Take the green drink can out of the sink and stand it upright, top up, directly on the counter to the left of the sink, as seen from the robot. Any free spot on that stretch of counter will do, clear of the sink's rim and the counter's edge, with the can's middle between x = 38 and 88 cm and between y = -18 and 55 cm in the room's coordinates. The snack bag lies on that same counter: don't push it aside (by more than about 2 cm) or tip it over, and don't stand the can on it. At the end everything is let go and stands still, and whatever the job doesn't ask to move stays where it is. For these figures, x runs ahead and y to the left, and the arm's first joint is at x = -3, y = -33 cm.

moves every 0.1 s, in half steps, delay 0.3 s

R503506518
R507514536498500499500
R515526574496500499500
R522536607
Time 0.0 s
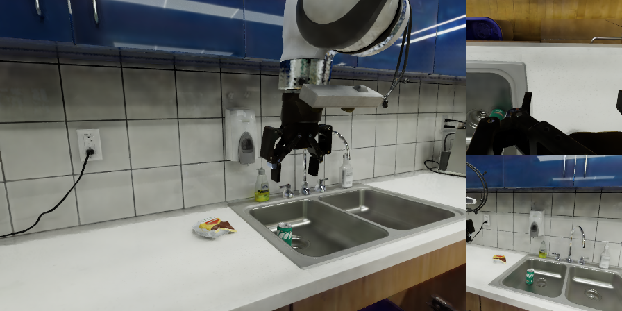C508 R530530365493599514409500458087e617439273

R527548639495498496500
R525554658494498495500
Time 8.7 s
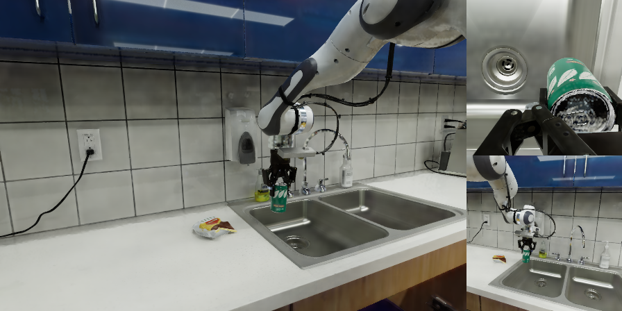C508 R539565459495600500410495456059e584452358

R436468359502506494490
R435486364504506495490
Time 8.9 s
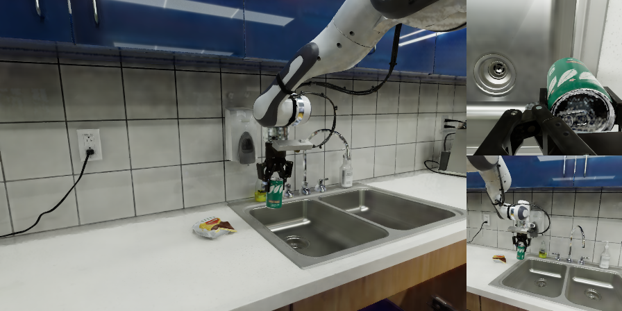C508 R532558448496600499410496456059e584446350

R433498372505506497490
R434516381508506496490
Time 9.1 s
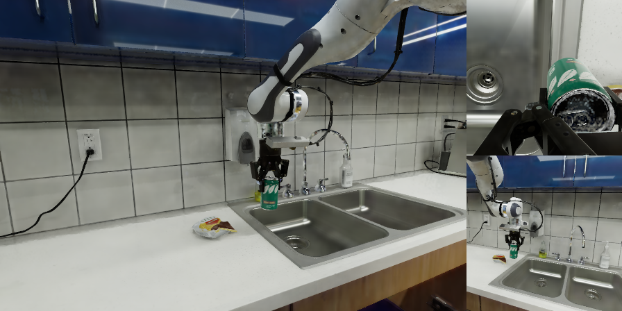C508 R526557436497600498410496456059e584442344

R435530386510506497490
R442544405510506497490
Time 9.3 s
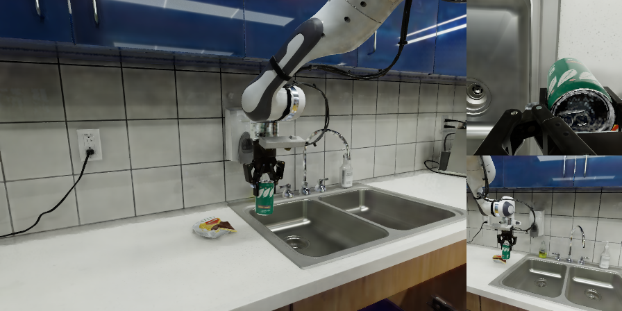C508 R520557424498600497410497456059e584440339

R452552423510506497490
R468552457510506497490
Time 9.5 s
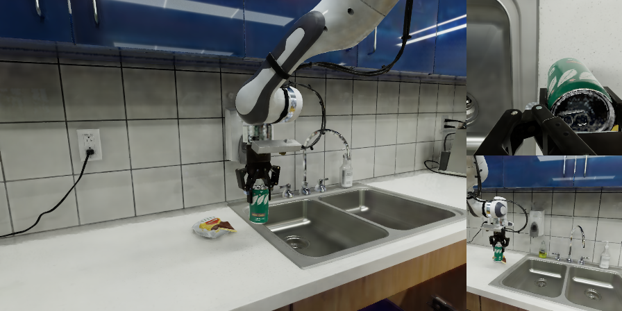C508 R515560414498600497410497456059e583438335

R478550483510506497490
R484538508508504499490
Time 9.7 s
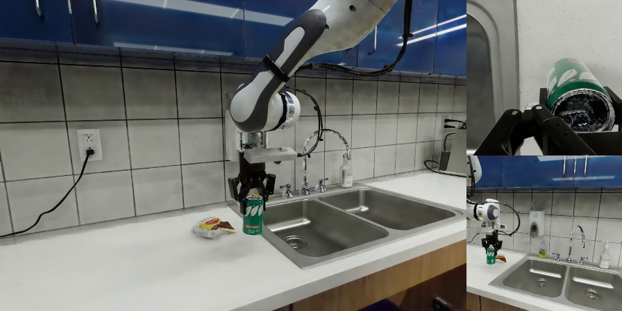C508 R510565405498600497410497457059e582438334

R484530520508504499490
R484516526507504501490
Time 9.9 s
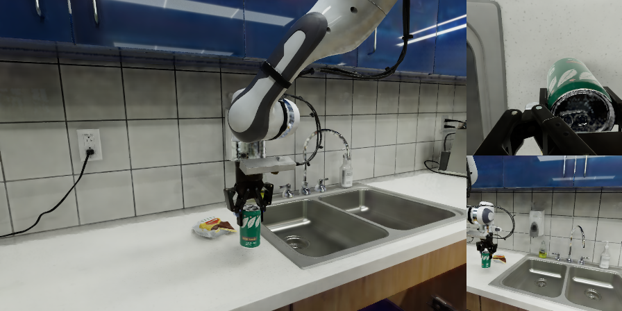C508 R509570400499600498410498457059e581438333

R485504529508504499490
R485496529508504499490
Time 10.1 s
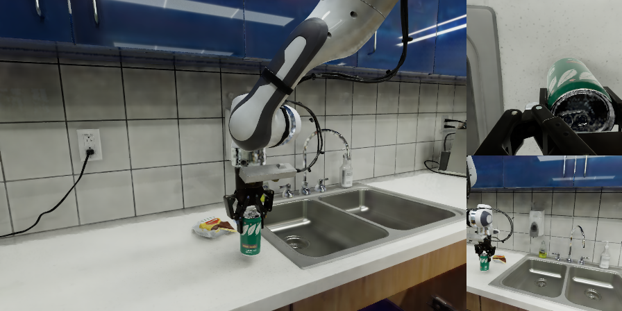C508 R510572399499600498410498457059e580439334

R485492529508504499490
R486492527507502501490
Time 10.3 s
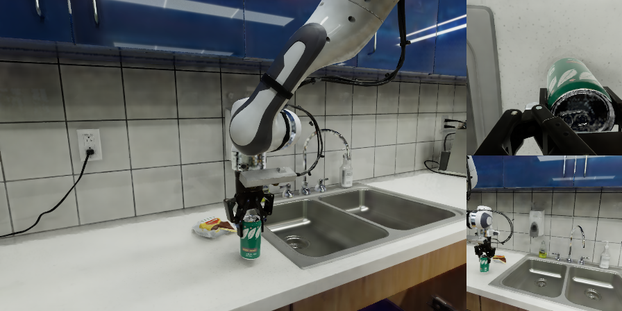C508 R509574399499600498410498457059e579439335

R486492527507502501490
R486494524506502499490
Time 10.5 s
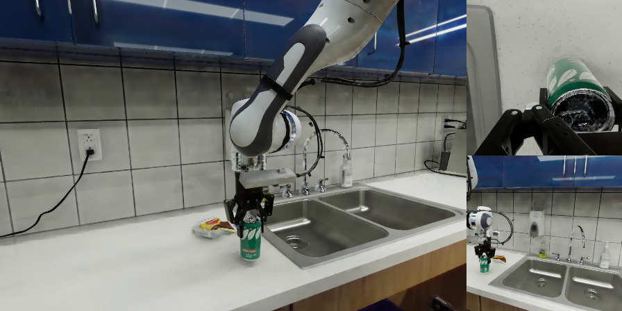C508 R509574399499600498409498458059e579439335

R489496520
R492498514
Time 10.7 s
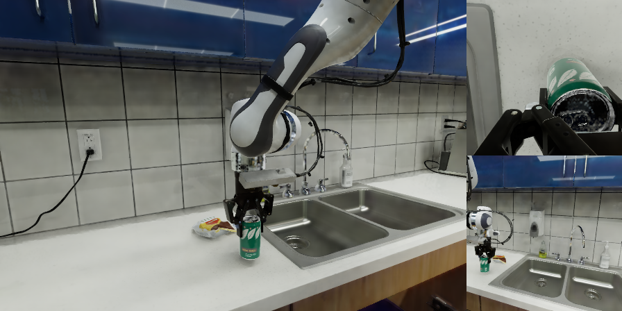C508 R509574400499600499409499458059e579439335

R495502506
hold
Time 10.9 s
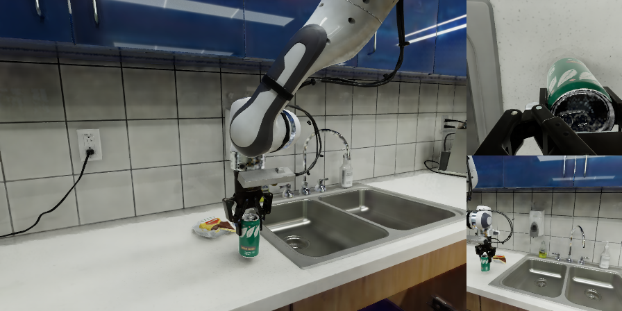C508 R508573402499600501409499458059e579439335

hold
hold
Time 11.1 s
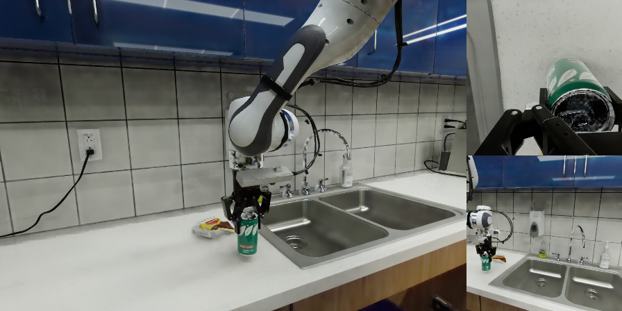C508 R508573403498600502409499458059e579440336

R504498498
R504496498
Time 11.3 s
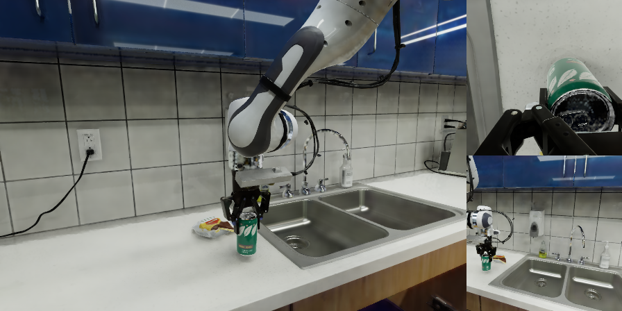C508 R507574403499600501409499458059e579440336

R502496497
R502496497
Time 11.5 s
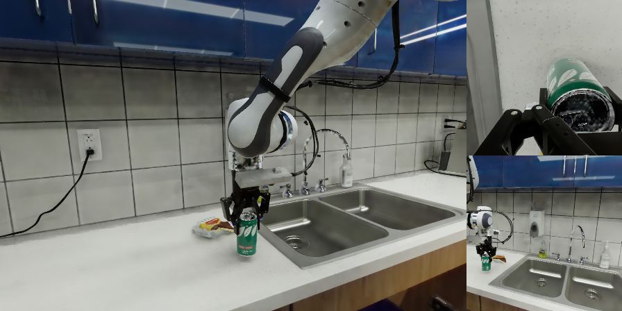C508 R507574403499600501409499458059e578440336

R502496497
R504496498
R504496498
R504502498
R501508498
R501514498
R501520498
R501524498
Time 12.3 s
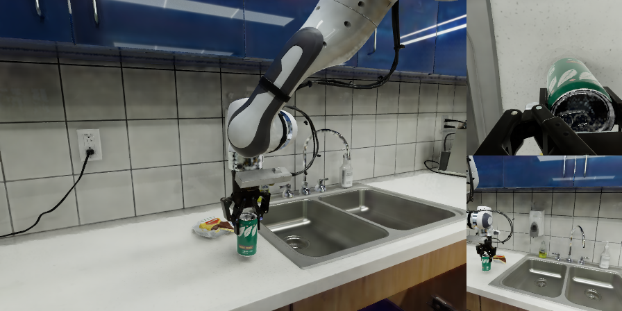C508 R507574403499600501409500458059e578440336

R501528498
R500526500
R497524500
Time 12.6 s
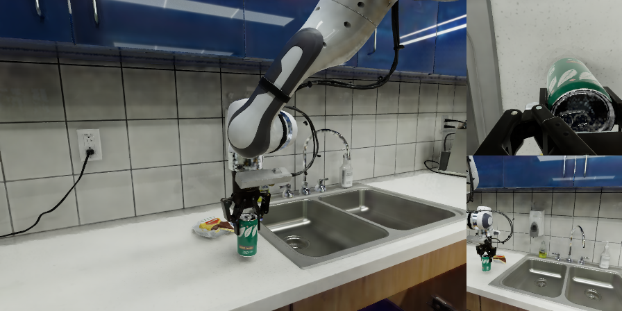C508 R508575403499600501409500458059e578440337

R495518503
R492514504
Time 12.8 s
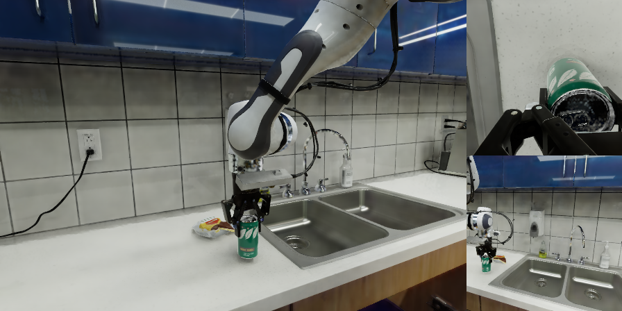C508 R508576402500600500409500458059e578441337

R492512504
R492510504
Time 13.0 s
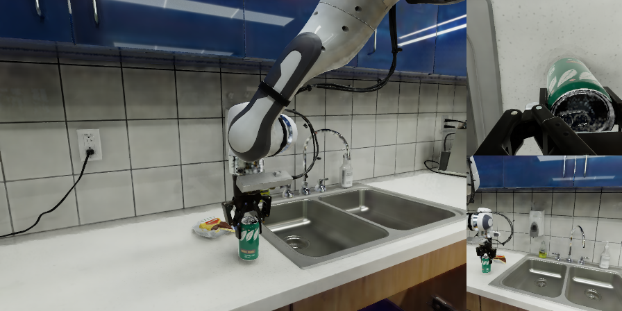C508 R509577402501600500409500458059e578441338

R493510505
R492510507
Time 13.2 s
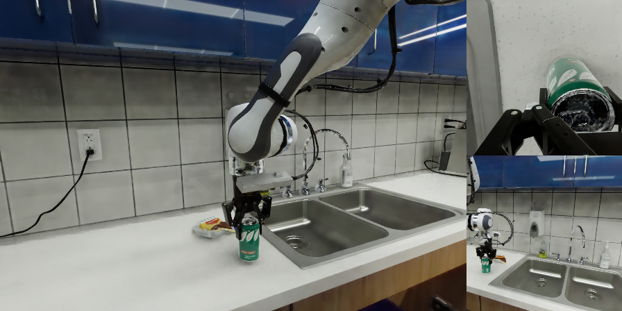C508 R509577402501600500409501458059e577441338

R493510505
R496508502
R498506499
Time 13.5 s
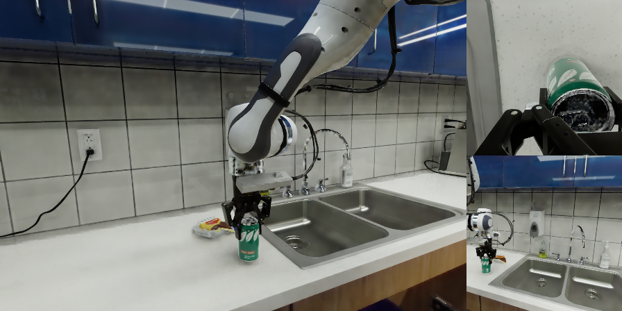C508 R508577402500600500409500458059e577441338

hold
hold
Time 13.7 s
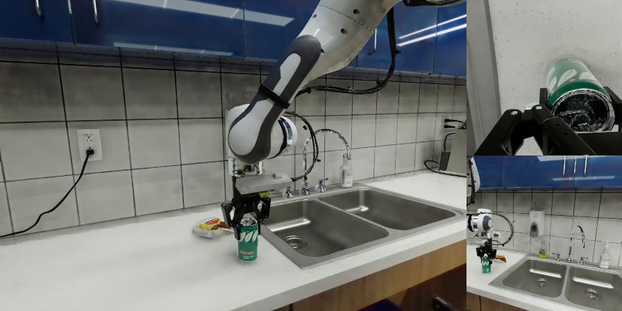C508 R508578403499600501409500458059e577441338

hold
R504498498
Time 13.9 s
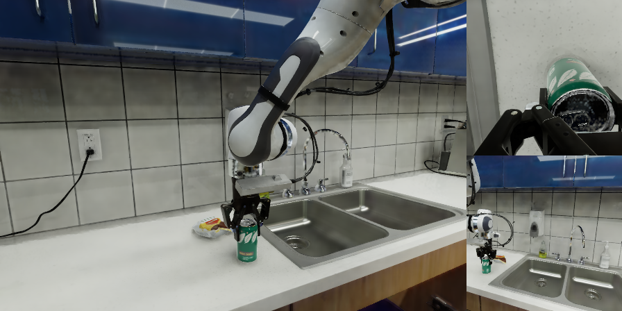C508 R507578403499600501409500458059e577442339

R504498498
R504498498
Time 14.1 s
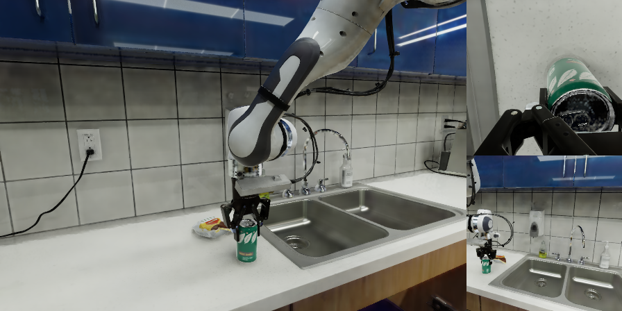C508 R507578403499600501409499458059e577442339

R504498498
R504498498
R504498498
R504498498500500500530
R503498500500500500530
R503496500500500500530
R501496498500500500522
